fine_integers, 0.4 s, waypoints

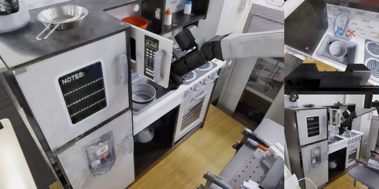R 473 41 97, 65 23 -72, 32 -95 -1, 29. Camera 100 525 596, 54 -52 -66, -69 -73 0
47312,4142,9736,-27660,-4457,-11051,2950

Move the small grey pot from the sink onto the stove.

54404,7224,3540,-26665,-6387,-10897,3003
